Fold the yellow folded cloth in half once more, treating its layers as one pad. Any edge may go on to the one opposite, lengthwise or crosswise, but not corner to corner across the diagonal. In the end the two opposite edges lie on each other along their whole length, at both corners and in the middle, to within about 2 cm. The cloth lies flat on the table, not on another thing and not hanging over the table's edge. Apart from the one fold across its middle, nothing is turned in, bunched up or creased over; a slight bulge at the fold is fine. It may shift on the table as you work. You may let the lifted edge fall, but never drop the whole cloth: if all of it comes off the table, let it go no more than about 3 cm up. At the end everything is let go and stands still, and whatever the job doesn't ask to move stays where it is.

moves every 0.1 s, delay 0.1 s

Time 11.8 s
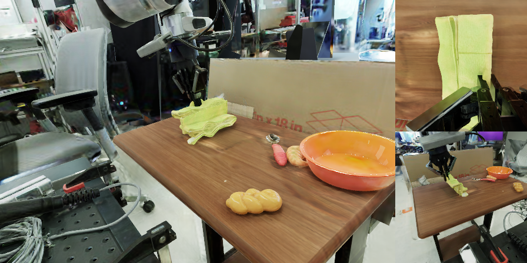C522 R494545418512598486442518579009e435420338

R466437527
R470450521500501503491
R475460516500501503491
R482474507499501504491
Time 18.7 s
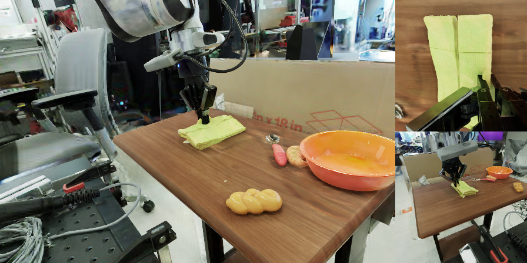C522 R500559405510598485443518580009e440423336

hold
hold
hold
hold
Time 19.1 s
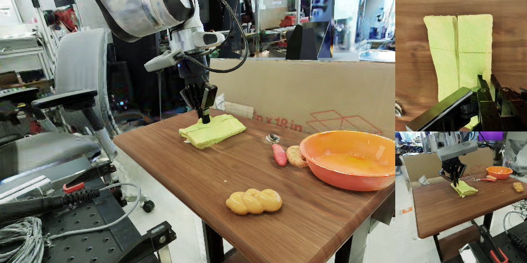C522 R500559405510598486443517580009e440423336

hold
hold
R499500499500500500519
R499500499500500500519
R499500499500500500519
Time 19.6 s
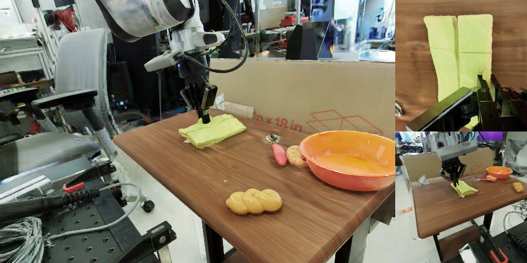C522 R500559405510598486443517580017e440423336

R499500499500500500510
hold
hold
hold
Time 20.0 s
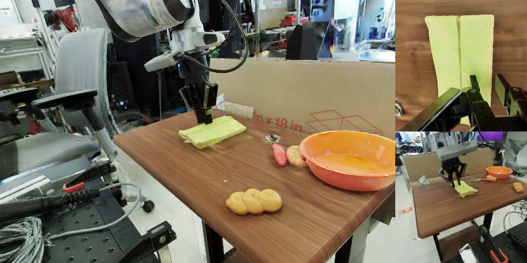C522 R500559405510598486443517580027e440423336

hold
hold
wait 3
R499486499500500500532
R499472500500500500532
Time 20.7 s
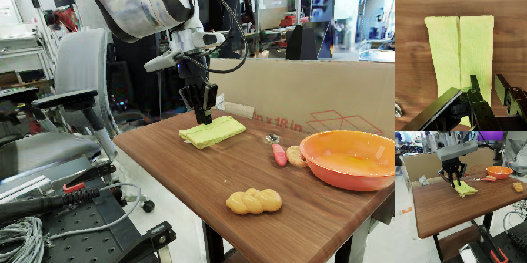C522 R500559405510598486443517580029e439422336

R502449498500500500530
R503431496499500501521
R503428493498500502513
R502433492499499504500
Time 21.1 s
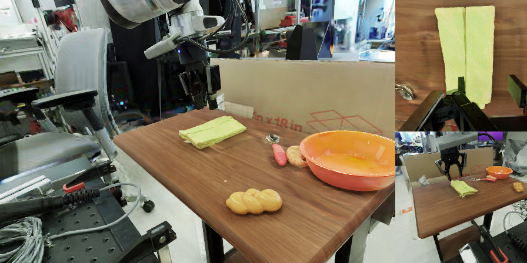C522 R503545406513598486444519581059e436417333

R499456493499499504500
R497477494499499505500
R494493496499499505500
R492500497499498506500
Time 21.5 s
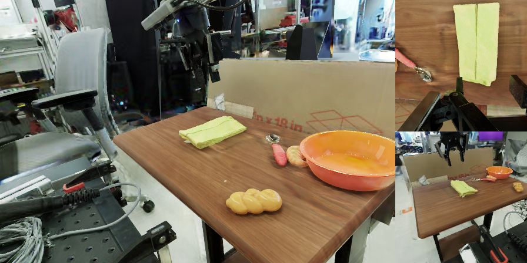C522 R505534405514598486445520581060e432412330

R492500498499498506500
R493500498499499505500
R496499499500499504500
R498498501
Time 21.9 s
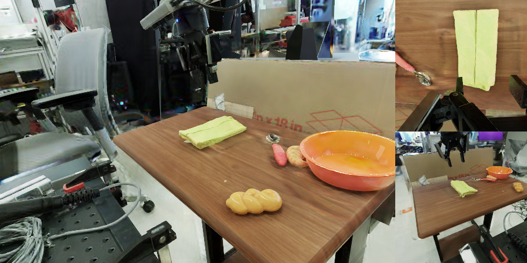C522 R503534404511598485443518580060e432412329

R500498501
R501498502
R502498502
R501499502
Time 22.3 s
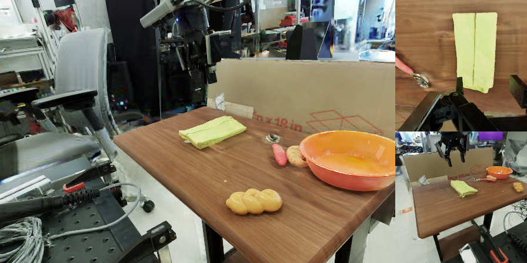C522 R503534404510599486442517580060e433412329

hold
hold
hold
hold
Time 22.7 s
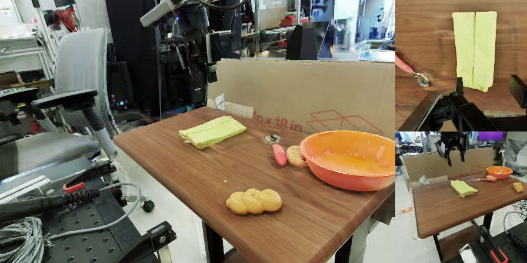C522 R503534404510599486442517580060e433412329

hold
hold
hold
hold
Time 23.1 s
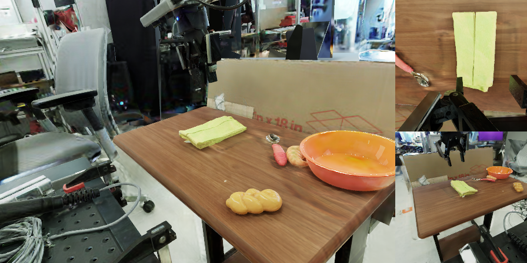C522 R503534404510599486442517580060e433412329

hold
hold
hold
hold
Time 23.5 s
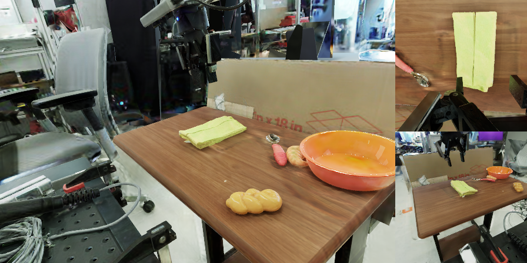C522 R503534404510599486442517580060e433412329

hold
hold
hold
hold
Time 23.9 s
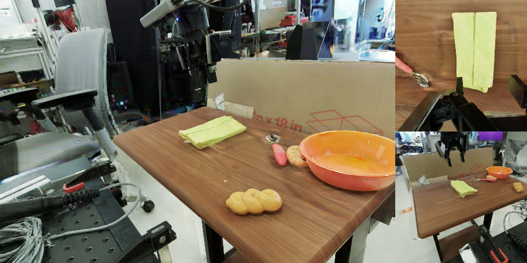C522 R503534404510599486442517580060e433412329

done
